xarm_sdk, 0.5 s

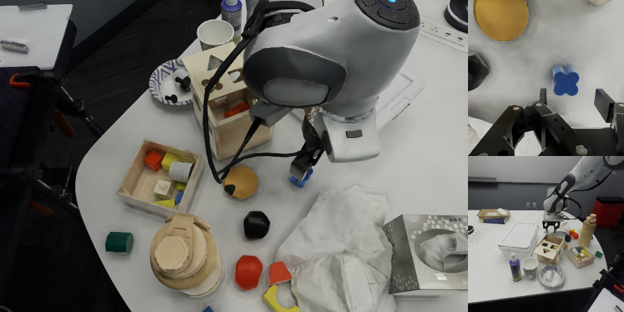R 689 -76 83, -1 0 -100, 66 75 -1, 60. Camera 530 -327 612, 2 46 -89, 100 -6 0
arm.set_servo_cartesian([688.8, -75.5, 82.5, -179.7, -0.4, 138.8])
arm.set_gripper_position(583)

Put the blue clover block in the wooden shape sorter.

arm.set_servo_cartesian([687.9, -74.8, 49.5, -179.6, -0.3, 138.2])
arm.set_gripper_position(579)
